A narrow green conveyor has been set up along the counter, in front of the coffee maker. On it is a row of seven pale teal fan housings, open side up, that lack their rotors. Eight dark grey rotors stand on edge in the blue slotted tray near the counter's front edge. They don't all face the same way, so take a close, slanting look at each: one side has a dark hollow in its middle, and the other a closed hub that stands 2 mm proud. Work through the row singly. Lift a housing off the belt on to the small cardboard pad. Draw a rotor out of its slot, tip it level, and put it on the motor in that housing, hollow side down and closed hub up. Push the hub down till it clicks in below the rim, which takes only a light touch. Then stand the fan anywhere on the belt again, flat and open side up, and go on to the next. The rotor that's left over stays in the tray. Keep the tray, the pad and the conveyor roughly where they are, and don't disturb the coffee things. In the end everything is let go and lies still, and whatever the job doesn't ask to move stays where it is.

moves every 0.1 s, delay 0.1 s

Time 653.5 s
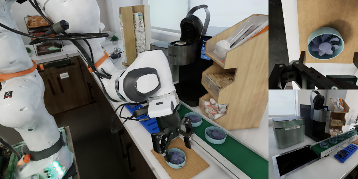C529 R525616338519593468588498548083e428478357

R490515504503500503500
R493510504503500502500
R495506505503500501500
R496505505503499501500
R497504505503499501500
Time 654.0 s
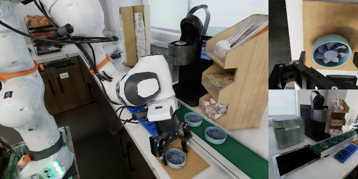C529 R523620338516593467588501548083e431479358

R497504504503499501500
R497504504
R498503503
R499502501
R500501500501500500460
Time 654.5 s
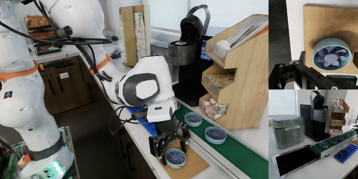C529 R522621339515594469588501548083e431479358

R501500499500500500460
R501500499500500499460
R501500499500500499460
R500495499500500500460
R500489498500500500460
